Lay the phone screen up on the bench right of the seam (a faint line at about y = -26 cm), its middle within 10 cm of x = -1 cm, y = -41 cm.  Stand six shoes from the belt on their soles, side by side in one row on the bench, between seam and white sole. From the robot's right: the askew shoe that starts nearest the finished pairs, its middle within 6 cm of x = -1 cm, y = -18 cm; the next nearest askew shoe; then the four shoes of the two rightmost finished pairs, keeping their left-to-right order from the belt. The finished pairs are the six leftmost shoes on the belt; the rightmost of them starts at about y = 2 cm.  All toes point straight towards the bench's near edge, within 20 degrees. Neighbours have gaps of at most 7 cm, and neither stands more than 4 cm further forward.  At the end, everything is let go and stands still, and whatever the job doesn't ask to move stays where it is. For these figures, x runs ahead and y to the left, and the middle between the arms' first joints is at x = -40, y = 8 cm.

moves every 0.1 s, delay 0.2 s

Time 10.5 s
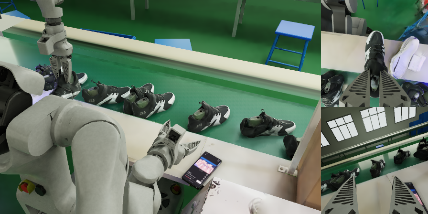C540 R520681427540535585582527450119e474636271 L394675495497599487404501529028e355557453

L498532493498502500490
L499527495
L500521495
L501512495
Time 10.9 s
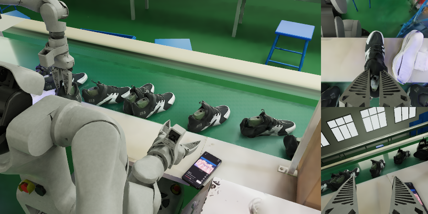C540 R520681427540535585582527450119e474636271 L392688493494599485407500538028e356563457

L500507495
L501504496
L500503497
L500502497
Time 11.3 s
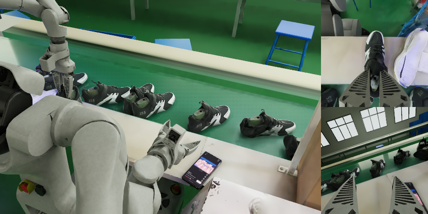C540 R520681427540535585582527450119e474636271 L392691493494599485407500537028e355566458

L500502497
L500502497
L500502497
L500502497
L500501498
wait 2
